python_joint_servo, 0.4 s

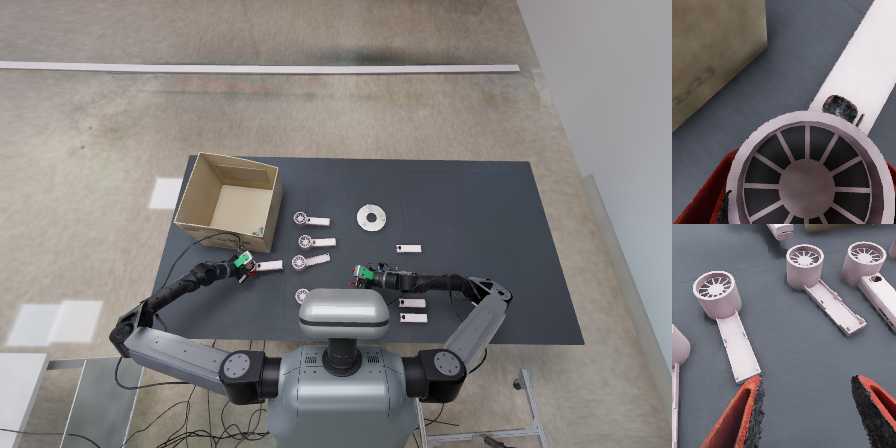R joints 9 129 -43 -54 -34 24, 317 -58 134, 23 80 -55, 96 -28 -1, 48. L joints -10 104 -68 7 31 21, 377 368 56, 32 -46 -83, -80 -60 3, 57. Camera 73 28 1246, 39 -2 -92, -1 -100 2
right.servo_j([0.152, 2.244, -0.746, -0.943, -0.591, 0.426])
right.gripper.move(0.048)
left.servo_j([-0.174, 1.816, -1.179, 0.124, 0.548, 0.366])
left.gripper.move(0.057)

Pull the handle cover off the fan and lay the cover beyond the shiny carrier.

left.servo_j([-0.266, 1.896, -0.967, 0.369, 0.681, 0.069])
left.gripper.move(0.017)
